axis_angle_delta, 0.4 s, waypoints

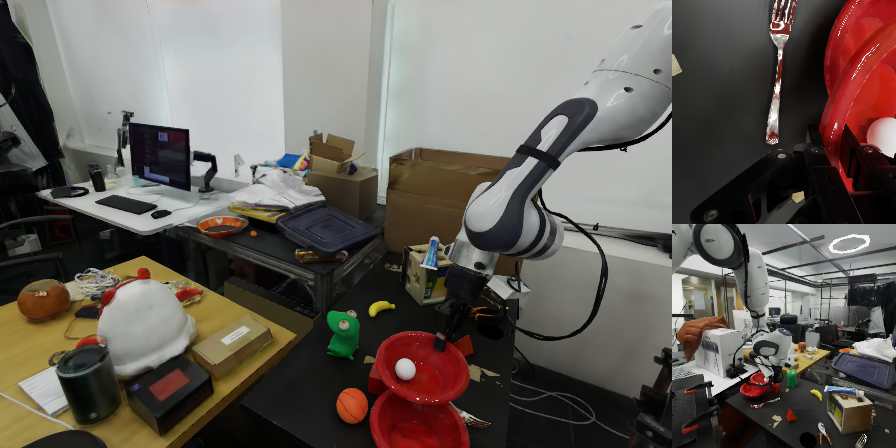R 513 62 131, -3 37 -93, -2 93 37, 17. Camera 252 594 610, 70 -61 -37, -65 -76 2

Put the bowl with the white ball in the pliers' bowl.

position: -3.8 4.8 -1.1; rotation: -0.82 -0.30 -0.49 3.3; gripper: 0.0
